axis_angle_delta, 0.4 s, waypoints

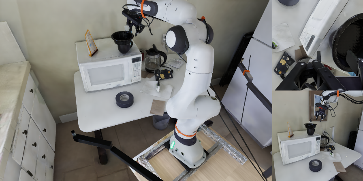R 697 -132 531, 30 7 -95, 91 27 30, 53. Camera -293 542 1059, 60 -42 -68, -58 -82 0

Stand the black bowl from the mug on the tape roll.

position: 1.9 -0.4 -0.1; rotation: 0.64 -0.18 -0.75 1.3; gripper: 5.2
